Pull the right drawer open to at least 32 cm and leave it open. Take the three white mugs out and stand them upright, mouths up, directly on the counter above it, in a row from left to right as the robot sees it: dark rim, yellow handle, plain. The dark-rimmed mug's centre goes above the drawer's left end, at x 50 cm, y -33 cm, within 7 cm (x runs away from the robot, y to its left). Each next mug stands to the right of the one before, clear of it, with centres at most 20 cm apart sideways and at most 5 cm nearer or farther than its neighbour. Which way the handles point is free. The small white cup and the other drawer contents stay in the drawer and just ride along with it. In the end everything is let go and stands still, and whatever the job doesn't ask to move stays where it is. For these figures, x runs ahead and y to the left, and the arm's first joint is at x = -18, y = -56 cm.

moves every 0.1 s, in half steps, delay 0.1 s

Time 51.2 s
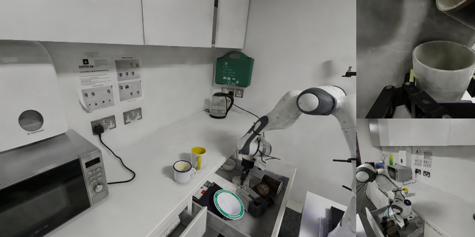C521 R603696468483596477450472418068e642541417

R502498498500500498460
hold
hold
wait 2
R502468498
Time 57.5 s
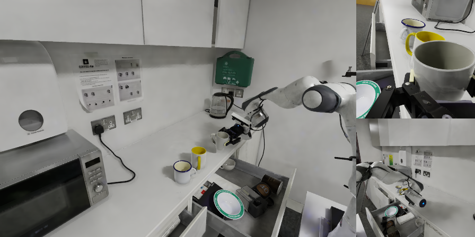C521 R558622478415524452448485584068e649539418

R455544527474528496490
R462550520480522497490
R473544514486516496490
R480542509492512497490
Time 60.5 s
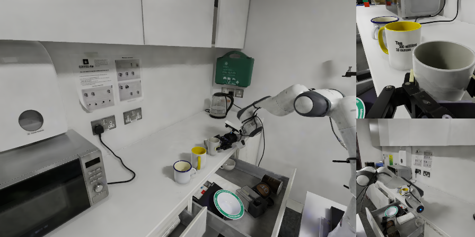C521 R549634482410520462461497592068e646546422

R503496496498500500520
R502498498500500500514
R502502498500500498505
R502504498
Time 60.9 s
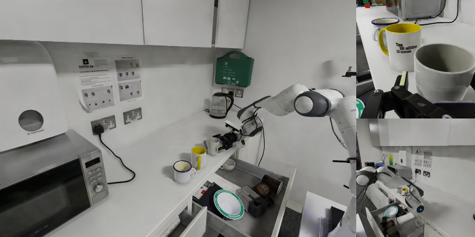C521 R549633482409519462461497592088e646545422

R502504498
R502506498
R503504496
R501504496
R501504496
R501504496
R516490503
R529476511
R551450520
R569426525
R575404524
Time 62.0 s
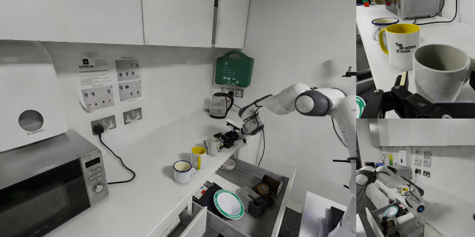C521 R553629485410520463461497592088e648543421

R573394522
R561402514
R547418508
R529450498
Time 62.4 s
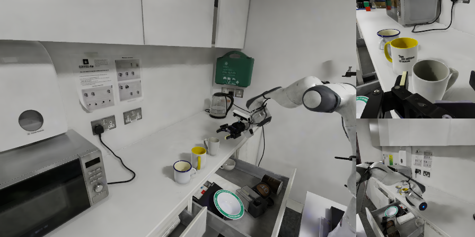C521 R563615490409520463462496592088e652538418

R515476494
R507494491
R506502491
R505502493
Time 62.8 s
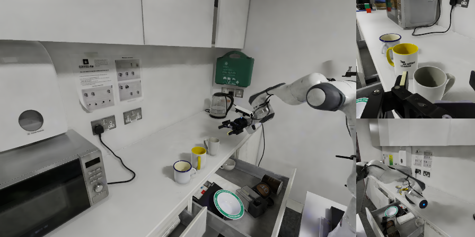C521 R564612489409521463462497592088e654536416

R505500495
R505498497
hold
hold
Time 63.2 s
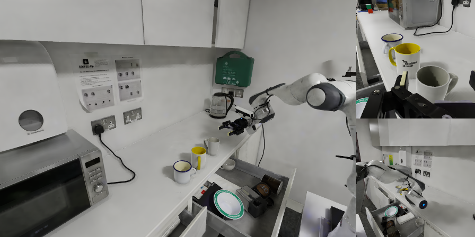C521 R565612488410520462461497592088e654536416

hold
hold
R496500501
R496500501
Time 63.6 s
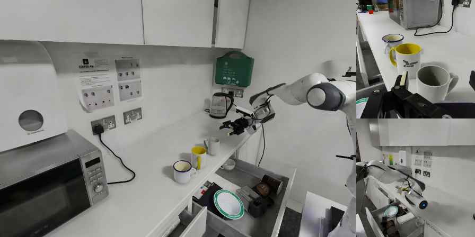C521 R565611488410520462461498592088e654536416

hold
R499502504
R499502504
R499502504
R499502504
R499502504
R499502504
R499502504
R499502504
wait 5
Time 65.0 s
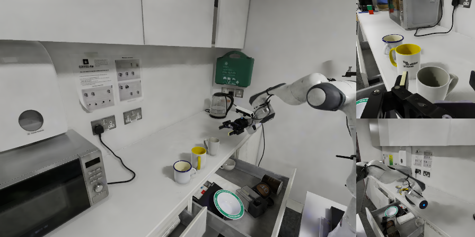C521 R565611489410520462461498592088e654537416

hold
hold
hold
hold
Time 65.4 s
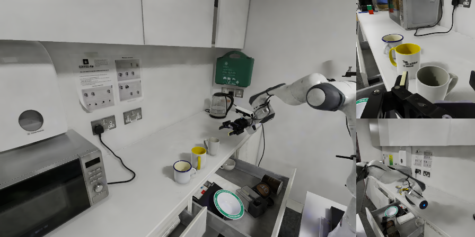C521 R565612489410520462461498592088e654537417

done
